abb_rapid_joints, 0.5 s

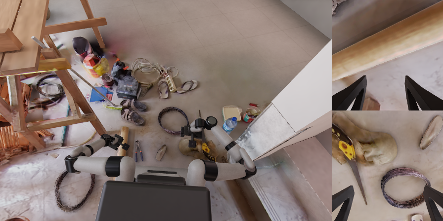R joints -35 67 -31 -125 -21 -51 -90, 360 -178 338, 1 1 -100, 4 100 1, 89. L joints -41 74 -72 -97 -24 -2 -44, 344 345 135, 4 -1 -100, -91 40 -4, 49. Camera -107 -7 1415, 52 0 -85, 4 -100 3
T_ROB_R: MoveAbsJ [-34.6,66.7,-30.9,-125.3,-20.7,-51.1,-90.4], vmax, fine, tool0;
T_ROB_R: g_MoveTo 89.4;
T_ROB_L: MoveAbsJ [-41.4,73.6,-72.0,-97.4,-24.3,-1.6,-43.8], vmax, fine, tool0;
T_ROB_L: g_MoveTo 48.9;

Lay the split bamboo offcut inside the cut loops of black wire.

T_ROB_L: MoveAbsJ [-38.4,53.3,-72.6,-93.5,-54.4,-20.0,-42.7], vmax, fine, tool0;
T_ROB_L: g_MoveTo 50.2;
